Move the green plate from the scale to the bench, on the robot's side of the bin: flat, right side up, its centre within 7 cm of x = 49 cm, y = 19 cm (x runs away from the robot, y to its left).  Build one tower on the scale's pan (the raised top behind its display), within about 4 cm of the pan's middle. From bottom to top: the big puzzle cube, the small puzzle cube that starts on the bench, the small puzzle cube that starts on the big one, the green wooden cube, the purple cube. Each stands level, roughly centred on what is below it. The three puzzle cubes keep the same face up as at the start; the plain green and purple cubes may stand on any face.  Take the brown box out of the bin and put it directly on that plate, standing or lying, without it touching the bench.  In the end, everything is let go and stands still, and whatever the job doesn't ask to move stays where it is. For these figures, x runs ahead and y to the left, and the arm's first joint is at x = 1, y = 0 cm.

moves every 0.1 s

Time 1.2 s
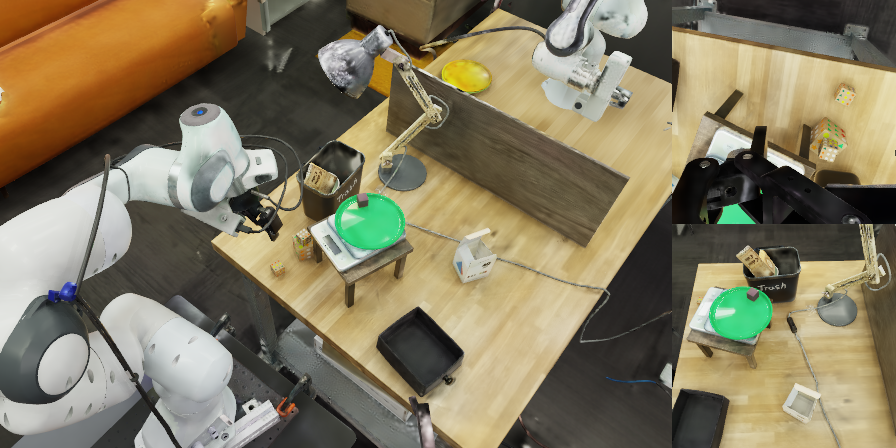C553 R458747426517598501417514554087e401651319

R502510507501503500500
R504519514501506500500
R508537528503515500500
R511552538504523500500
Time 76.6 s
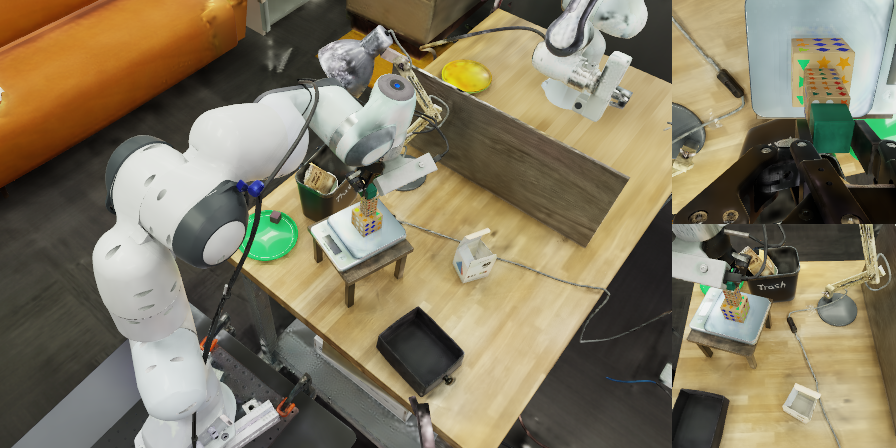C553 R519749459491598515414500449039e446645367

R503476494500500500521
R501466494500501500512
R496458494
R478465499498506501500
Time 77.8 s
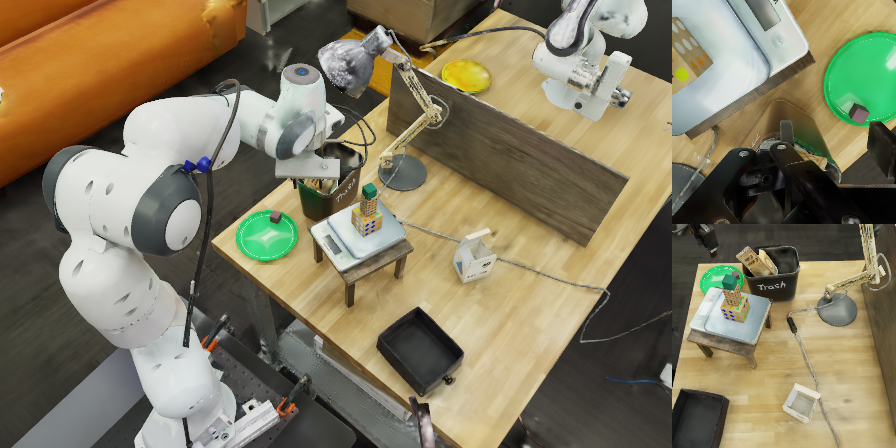C553 R481756466500600506400500508055e431642366

R447566515495528500500
R453570525496522501500
R458574534497518503500
R465576544498514504500
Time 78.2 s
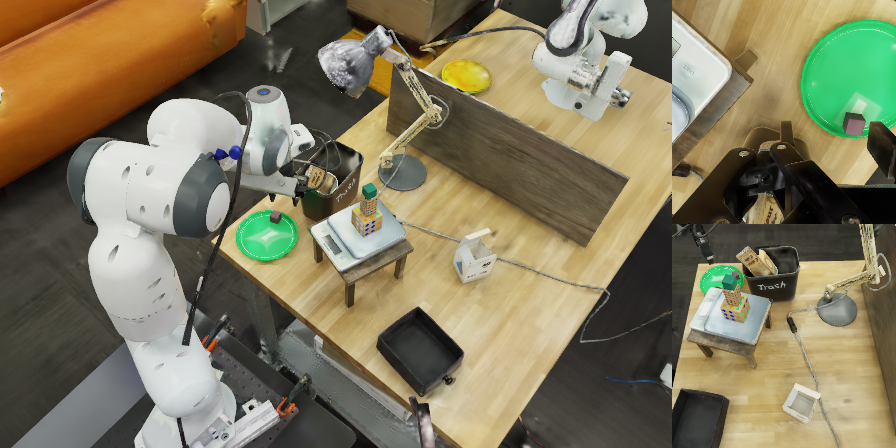C553 R466776471504600502404504529055e439646374

R471577553499512505500
R479573558499510505500
R486569559499508505500
R493555550499506504500
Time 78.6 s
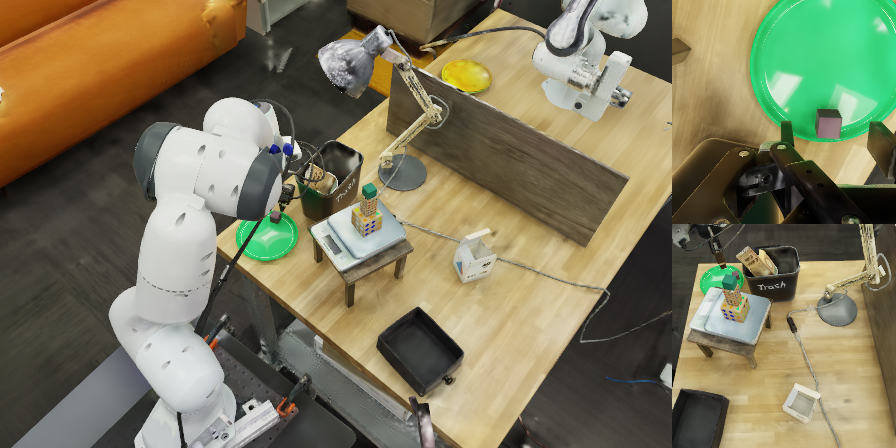C553 R457796484501600501407501537055e453657390

R499542541499505502500
R504524527499503501500
R506510517
R507501510
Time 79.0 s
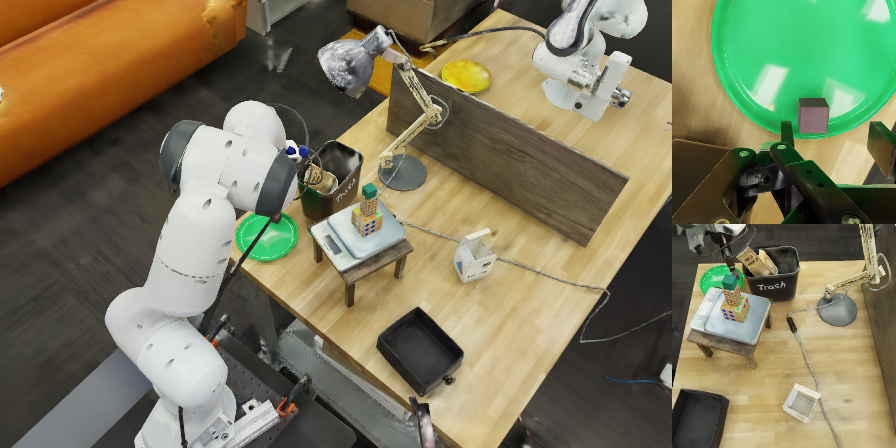C553 R455805491499600500408499540055e457665400

R507497505
R507497503
R505499500
R503500499
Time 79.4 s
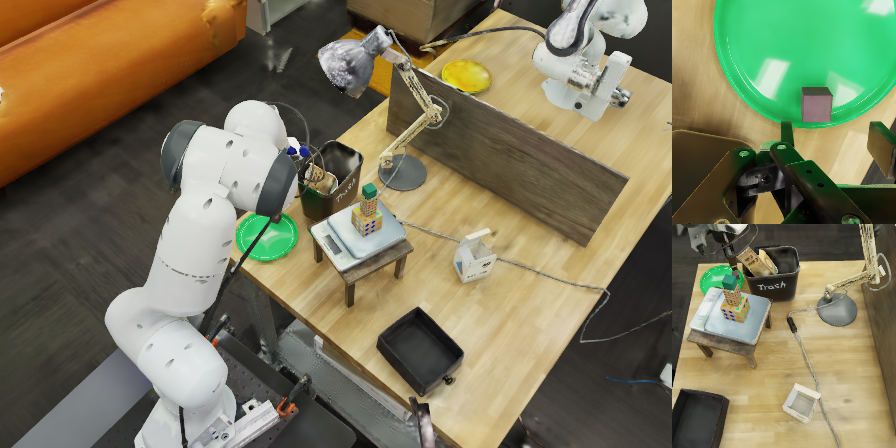C553 R456804493500600501408499540055e458666400

R501501498
hold
hold
hold
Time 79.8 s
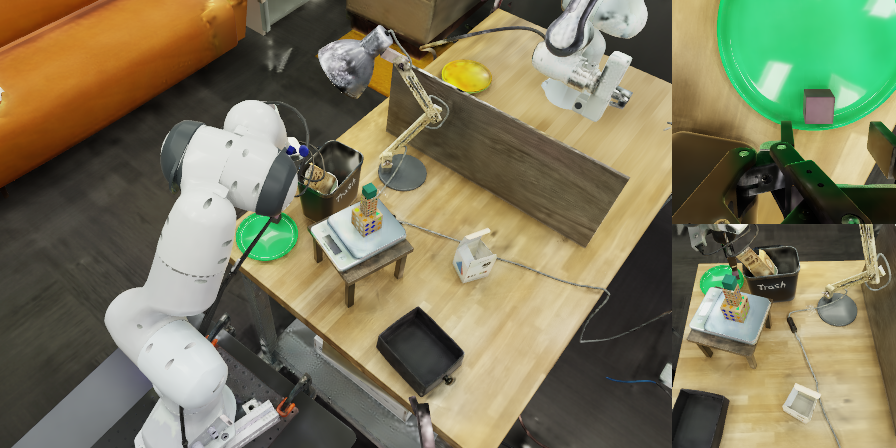C553 R456804492500600500408500540055e458666400

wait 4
R500504500
R500509500
R500520500
R499529501
R499533502
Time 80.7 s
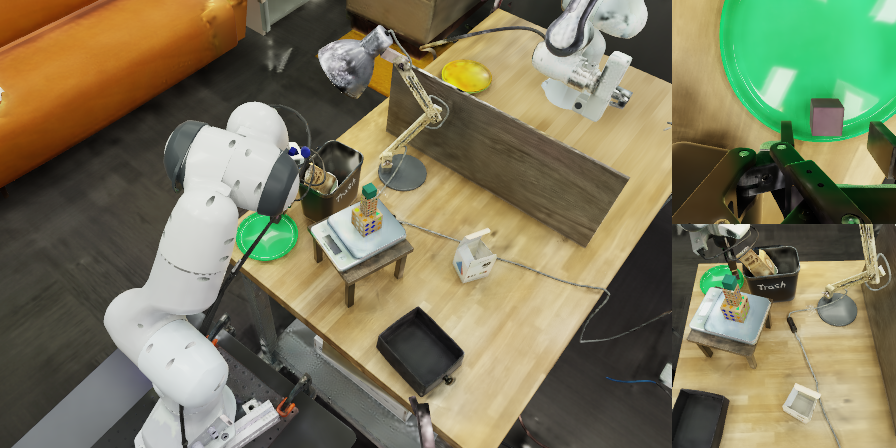C553 R457809491501600498408502540055e458668402

R498534505
R498528506503499501500
R498522507503499501500
R499513507503500501479
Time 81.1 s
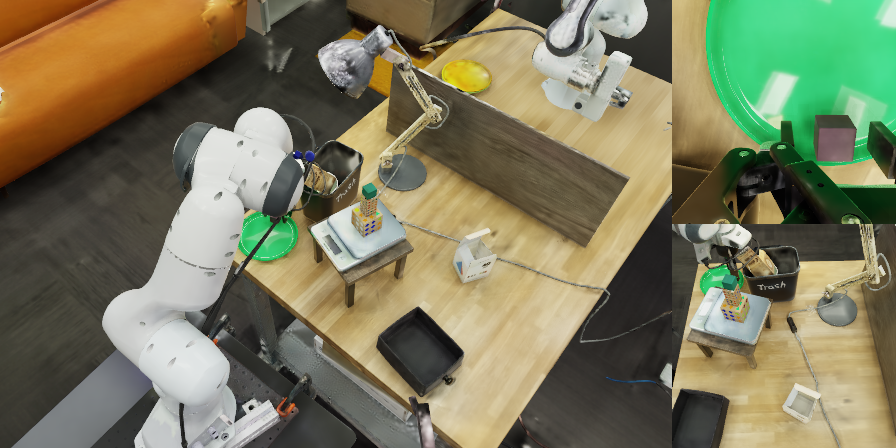C553 R457818491500600497408501539053e460673406

R499506506503500500479
R499501506503500500483
R499499505503500500493
R498499505
